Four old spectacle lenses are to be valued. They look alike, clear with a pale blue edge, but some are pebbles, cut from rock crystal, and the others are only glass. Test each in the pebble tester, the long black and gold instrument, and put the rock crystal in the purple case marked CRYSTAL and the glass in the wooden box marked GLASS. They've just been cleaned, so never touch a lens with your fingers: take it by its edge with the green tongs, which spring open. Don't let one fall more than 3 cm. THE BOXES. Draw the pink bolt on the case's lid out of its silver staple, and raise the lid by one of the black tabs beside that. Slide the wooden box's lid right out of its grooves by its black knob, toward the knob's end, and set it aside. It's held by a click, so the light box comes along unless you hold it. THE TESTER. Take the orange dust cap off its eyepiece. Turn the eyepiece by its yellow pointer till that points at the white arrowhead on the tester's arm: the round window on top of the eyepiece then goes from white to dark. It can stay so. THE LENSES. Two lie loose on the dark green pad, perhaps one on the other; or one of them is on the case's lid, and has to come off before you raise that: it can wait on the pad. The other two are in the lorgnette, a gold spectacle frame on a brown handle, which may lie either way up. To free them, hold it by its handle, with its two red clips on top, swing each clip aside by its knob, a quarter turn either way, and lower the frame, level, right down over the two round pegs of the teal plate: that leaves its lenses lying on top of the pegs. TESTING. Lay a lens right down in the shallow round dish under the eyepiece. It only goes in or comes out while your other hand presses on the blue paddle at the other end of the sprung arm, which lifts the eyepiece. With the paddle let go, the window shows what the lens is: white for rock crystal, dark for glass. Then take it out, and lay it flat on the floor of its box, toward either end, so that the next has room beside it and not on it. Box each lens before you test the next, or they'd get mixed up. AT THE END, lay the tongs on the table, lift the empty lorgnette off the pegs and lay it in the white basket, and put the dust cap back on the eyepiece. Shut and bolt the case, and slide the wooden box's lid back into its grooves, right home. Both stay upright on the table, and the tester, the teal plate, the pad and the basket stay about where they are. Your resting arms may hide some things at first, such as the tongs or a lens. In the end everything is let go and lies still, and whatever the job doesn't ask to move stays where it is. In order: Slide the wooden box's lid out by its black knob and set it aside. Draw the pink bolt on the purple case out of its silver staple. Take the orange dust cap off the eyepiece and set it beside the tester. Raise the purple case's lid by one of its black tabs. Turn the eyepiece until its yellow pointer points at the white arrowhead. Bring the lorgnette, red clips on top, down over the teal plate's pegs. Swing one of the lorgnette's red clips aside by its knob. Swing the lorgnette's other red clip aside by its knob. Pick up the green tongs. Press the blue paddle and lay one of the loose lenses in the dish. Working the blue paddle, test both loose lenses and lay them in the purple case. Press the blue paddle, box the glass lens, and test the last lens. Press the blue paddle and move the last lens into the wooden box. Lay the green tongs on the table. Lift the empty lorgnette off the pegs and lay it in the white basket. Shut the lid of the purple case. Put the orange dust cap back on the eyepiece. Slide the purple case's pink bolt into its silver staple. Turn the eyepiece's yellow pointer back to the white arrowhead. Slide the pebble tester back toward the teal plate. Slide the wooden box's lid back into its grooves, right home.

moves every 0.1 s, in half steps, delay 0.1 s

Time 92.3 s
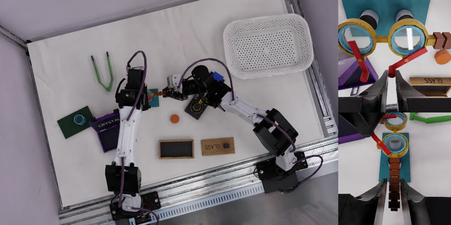C586 R494805291405529489489502599015 L475807278502599516600497504009

R503506503 L503498524506564494500
R503504505 L505498525506564494500
R503506505 L505500525504564493500
R501508504 L507504525502564492500
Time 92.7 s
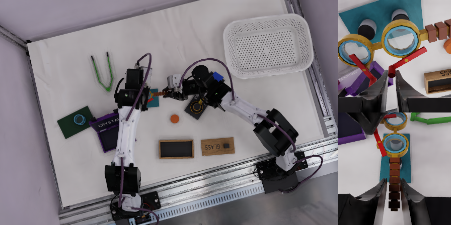C586 R494804291405529488489502599015 L474806280507598517597497476009

R501510502 L508506523502560492500
R501510502 L508506521500556492500
R501510502 L509506517500546492500
R502510501 L510506516499536491500
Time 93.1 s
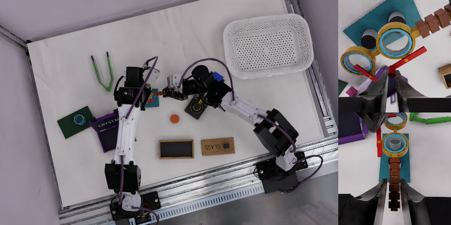C586 R494805291405529489489502599015 L474806281511598516589497455009

R502510501 L511506512499524491500
R502508501 L509506511499516491500
R502508499 L510506509497510491500
R501508498 L510506509497506491500
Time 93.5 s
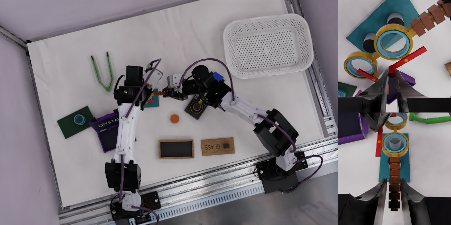C586 R494805291405529489489502599015 L474806282513598515584498446009

R501508498 L510506509497504491515
R502508499 L510506507499502491515
L508504502498502493513
R493490502505498506490 L504512495
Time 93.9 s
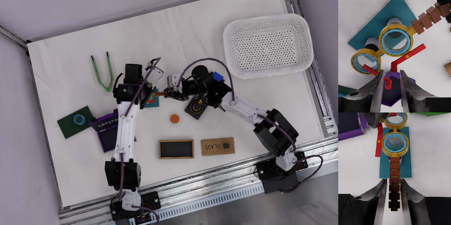C586 R495808291406534490492505600015 L475805284517597516583495444023

R489480503508498509490 L500514494
R488478505507498511490 L498512493
R489478507507498511490 L495510494
R492480506506498508490 L494490494
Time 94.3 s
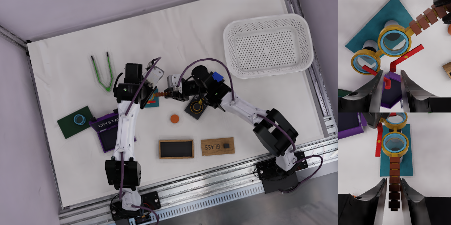C586 R495808291406533491492505600015 L476806284518597515582493443024

R493486502505498506490 L492472493
R496492499 L478470483
R498494499 L468476476
R499494498 L469488472
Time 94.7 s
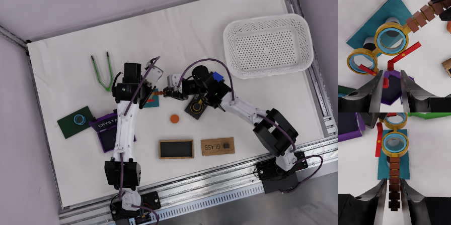C586 R494806292405531491492502600015 L474804284518597514582493444024

R499496498 L471494466
R499498498 L479492466
R501498498 L482488469
L484486478508502502500
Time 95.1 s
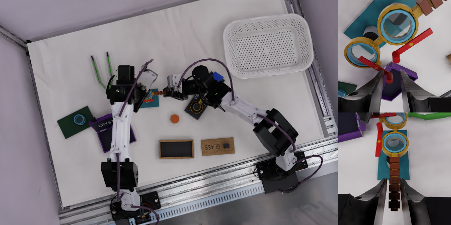C586 R494806292405531491491502600015 L470806279518598510583491444024

L487484488510500501500
L492490491508500500500
L495496494508500500500
L497500495508502500500
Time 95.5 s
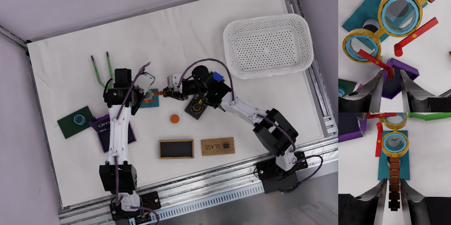C586 R494806292405531491491502600015 L468806277517598511583491444024

L497502495508502500500
L499494498508500500500
R499496502 L501490498508500500500
R499496502 L501486498506500500500
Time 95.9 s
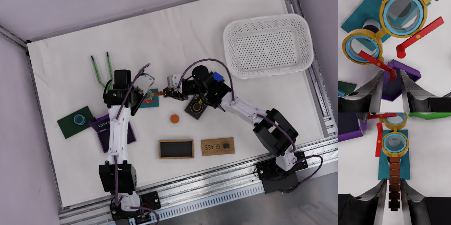C586 R494806292405531490491502600015 L467809277517598511582491444024

R500496500 L501486498506500500500
R498496499 L501486498506500500500
R498496499 L502486499506500500500
L503488497506500500500
R499496502 L501488496
R499496502 L501494498
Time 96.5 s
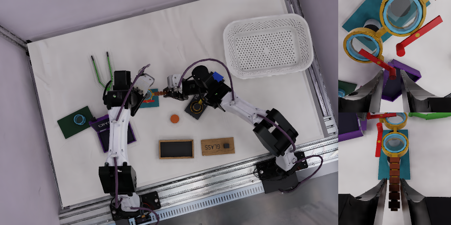C586 R494806292405531490491502600015 L467807277517598513583493444024

hold
L502504501
L501506498
L501506498
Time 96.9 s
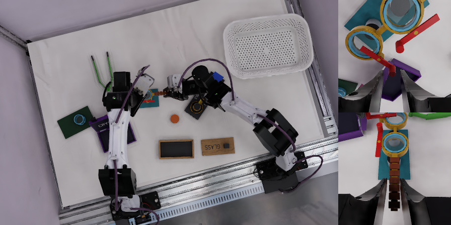C586 R494806292405531491491502600015 L467806277517597514583493444024

R498496499 L501504498
L501504498
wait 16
L500502500499500502482
L500502500499500502482
L500502500499500502488
hold
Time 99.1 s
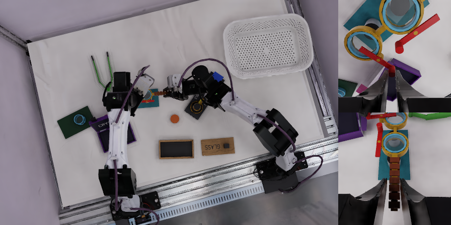C586 R494806292405531490491502600015 L467806277517597514583493444009

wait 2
L502502501498490499500
L506502502498482501500
L507502504498466501500
L508502507498454501500
L508502507498446501500
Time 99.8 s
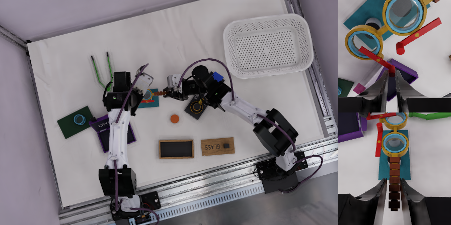C586 R494806292405531490491503600015 L468806277516598515588493453009

L510502507498442501500
L510502509496440501500
L510502509496438501500
L507502511496438501500
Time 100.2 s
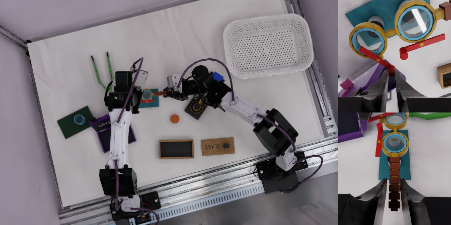C586 R494806292405531490491503600015 L469807278512598517596493474009

L507500511496438501500
L505498512495438503500
R499496504 L504496516497436503500
R499496504 L503494518497436503500
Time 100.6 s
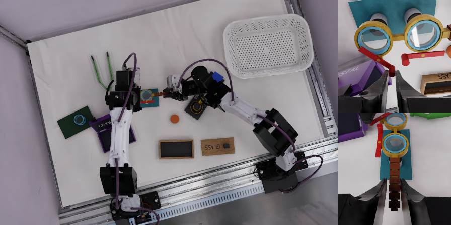C586 R494807291406532490491503600015 L469808279506598517600493506009

R499496502 L503494518497438503500
R500496500 L501492517497438503500
L501492517497438503500
R500496500 L499492516496438505500
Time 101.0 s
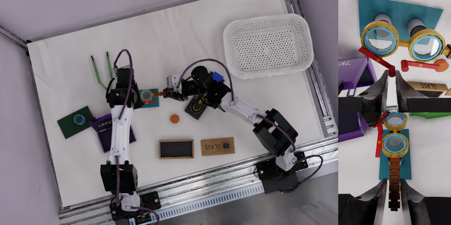C586 R494807291406532491491503600015 L470808280501599516594493534009

R500496500 L497492516496438505500
R500496500 L498492514498442506500
R500496500 L496492513498446506500
L496492511498456506500
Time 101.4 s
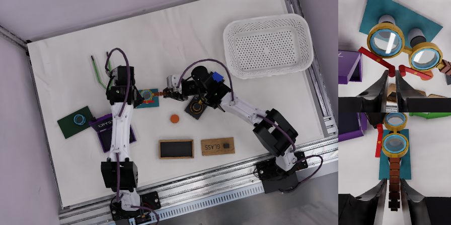C586 R494807291406532490491503600015 L470808281497599513584495555009

L496492513501462504500
L496492511501472504500
L496494511503480505500
L498492514503486505500
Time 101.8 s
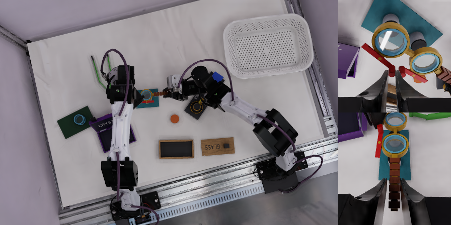C586 R494806291405531490491502600015 L470808281495599511575497566009

L498494514503490505500
L498494514503492505516
L498494514505492504516
L498494512505496504513
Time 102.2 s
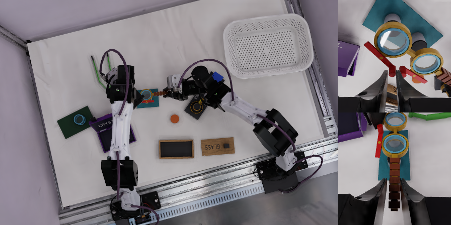C586 R494806292405531491491502600015 L469808281492599508572500569023

R498500493 L504494516506498500500
R498500493 L504494514506502500500
R498502493 L505494512506502500500
R500502494 L505496510
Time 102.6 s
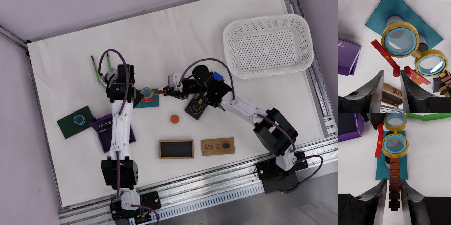C586 R494806293405530492492501600015 L469807281492599509571500570023

R500504494 L503486509
R500504494 L504474507
R500504494 L504468507
R502506492 L505466506
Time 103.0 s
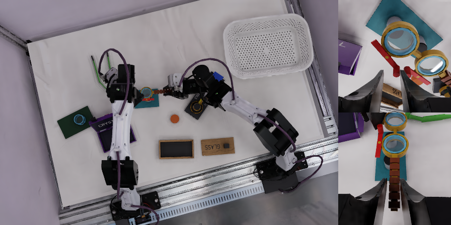C586 R494805293405530492492500600015 L468806282490599510571500570023

R503512490495498496490 L505474504
R503514490493498496490 L506484502
R502514492493498496490 L506492500
R502514492495498496490 L507496498
